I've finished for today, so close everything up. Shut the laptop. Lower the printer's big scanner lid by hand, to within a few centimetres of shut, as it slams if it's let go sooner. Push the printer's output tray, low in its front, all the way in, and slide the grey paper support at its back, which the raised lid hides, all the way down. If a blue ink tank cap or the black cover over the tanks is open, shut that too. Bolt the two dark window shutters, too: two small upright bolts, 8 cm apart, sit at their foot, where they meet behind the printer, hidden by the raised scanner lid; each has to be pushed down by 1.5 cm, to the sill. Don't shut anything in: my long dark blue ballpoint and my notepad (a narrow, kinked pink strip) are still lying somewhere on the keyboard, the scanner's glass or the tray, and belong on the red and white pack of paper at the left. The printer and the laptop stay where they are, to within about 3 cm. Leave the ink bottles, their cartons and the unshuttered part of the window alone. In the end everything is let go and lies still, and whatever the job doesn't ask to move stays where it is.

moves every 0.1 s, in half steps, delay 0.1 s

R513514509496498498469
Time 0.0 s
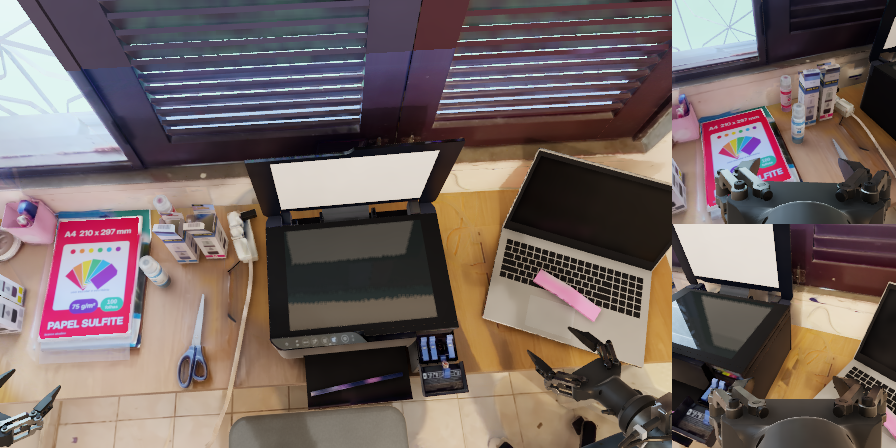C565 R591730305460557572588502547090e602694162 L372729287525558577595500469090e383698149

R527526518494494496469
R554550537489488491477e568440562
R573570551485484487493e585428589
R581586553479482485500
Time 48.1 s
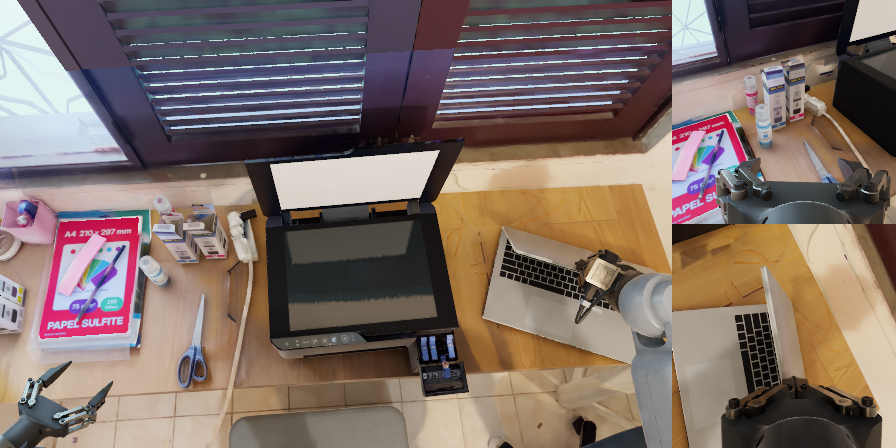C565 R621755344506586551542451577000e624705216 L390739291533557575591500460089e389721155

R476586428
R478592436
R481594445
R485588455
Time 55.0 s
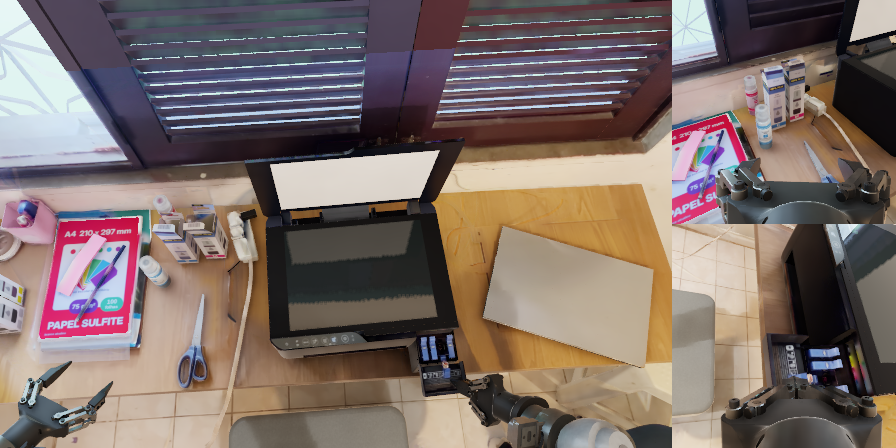C565 R554763291453578541502454589000e603706168 L390739291533557575591500460089e389721155

R502510500
R502510500
R500510500
R500510500
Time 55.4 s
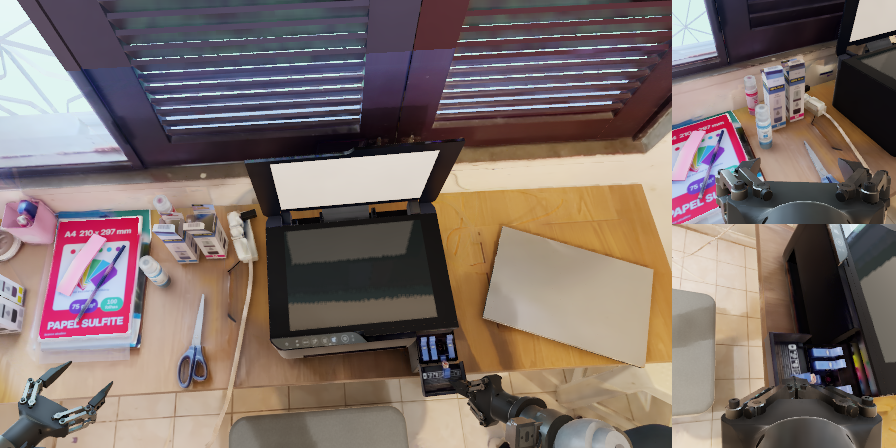C565 R554765291453578541502454589000e603706168 L390739291533557575591500460089e389721155

R502510500
R502510502
R502508502
R502508502
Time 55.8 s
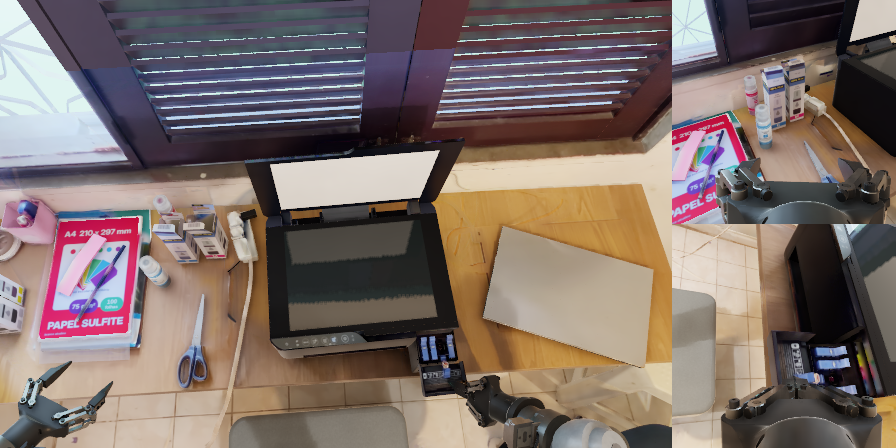C565 R554767291452578541502454589000e603706168 L390739291533557575591500460089e389721155

R502510502
R502510500
R500500500
R500500500500500500500
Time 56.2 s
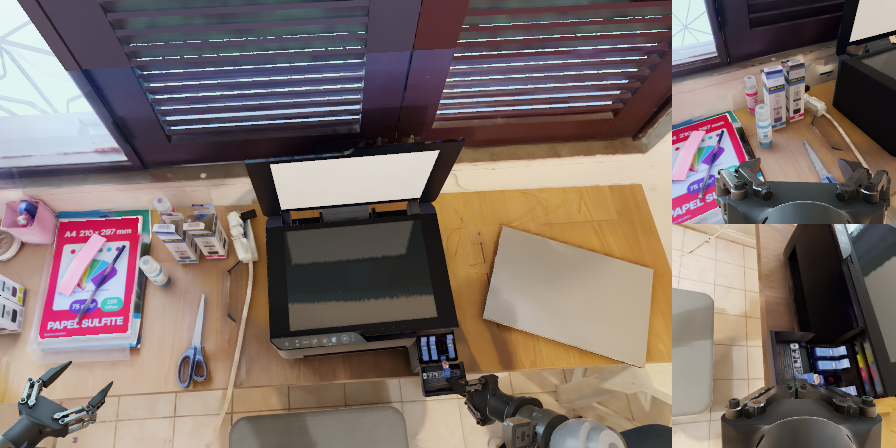C565 R554768291452577542503454589000e604706168 L390739291533557575591500460089e389721155

hold
hold
hold
hold
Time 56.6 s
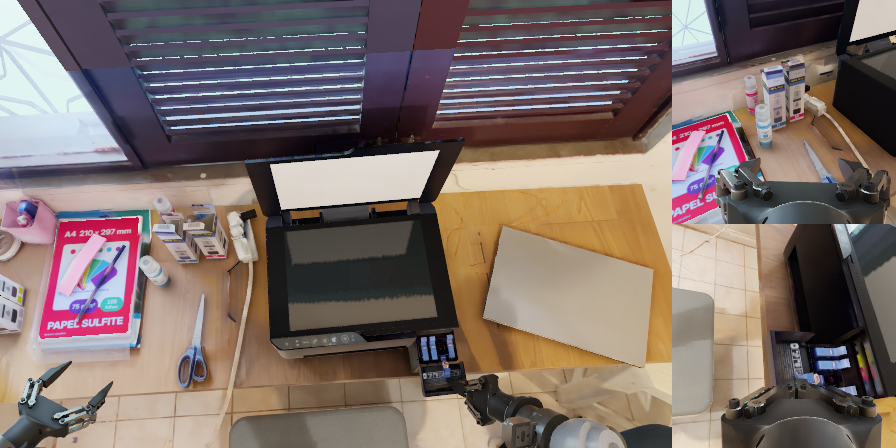C565 R553768291452577542502453588000e604706168 L390739291533557575591500460089e389721155

R502500502
R502500506
R501500508
R499500508
R500496506
R502494506
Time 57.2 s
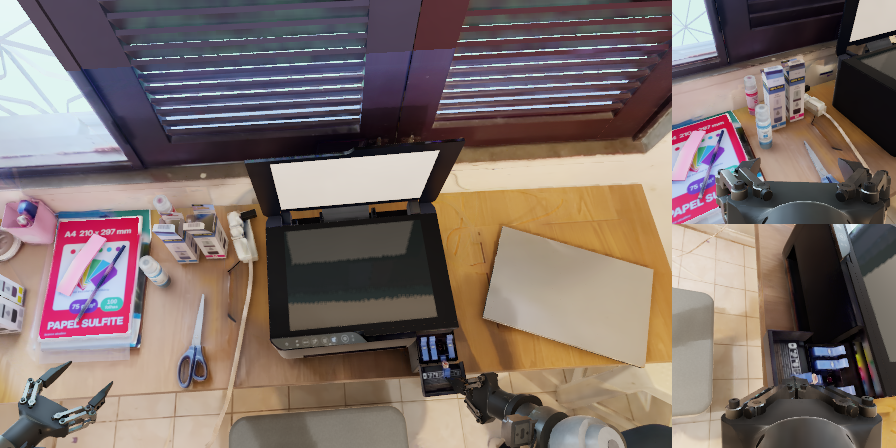C565 R553768292452577542502454589000e605706169 L390739291533557575591500460089e389721155

R502492506
R501490508
R501486512
R499484514
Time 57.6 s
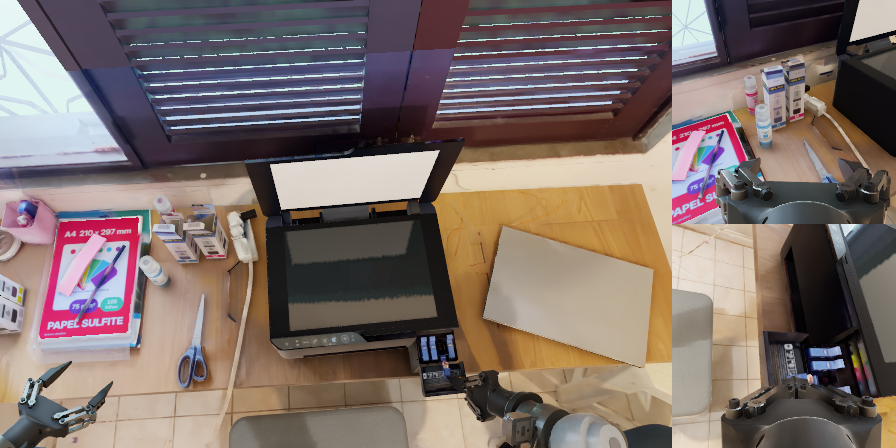C565 R553766293452577542502454589000e606707171 L390739291533557575591500460089e389721155

R499488512
R499488512
R499486516
R499488516
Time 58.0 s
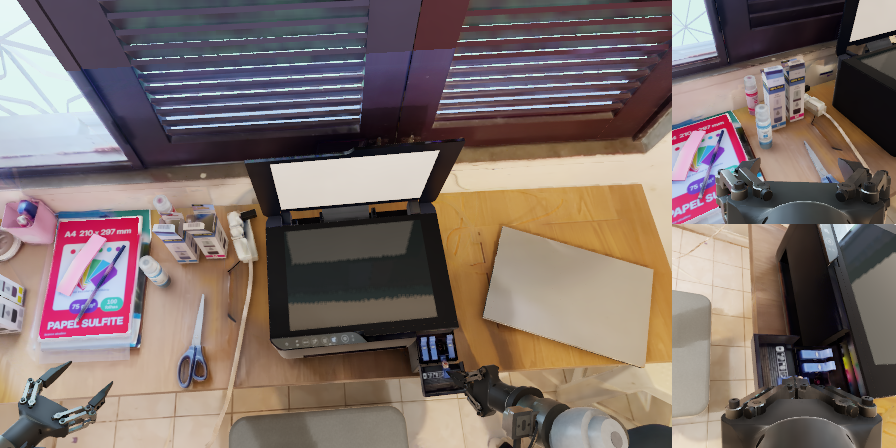C565 R553764296452577542502454589000e607707173 L390739291533557575591500460089e389721155

R501492510
R502496504
R502498502
hold
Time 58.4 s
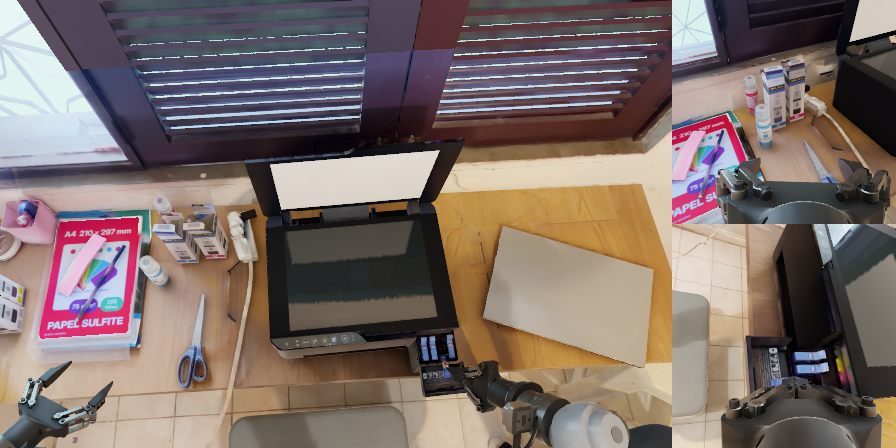C565 R553763297452577542502453588000e608707175 L390739291533557575591500460089e389721155

hold
R502498498498498500500
R502498494496496500500
R502498496
R500498494496496498500
R501500490492496498500
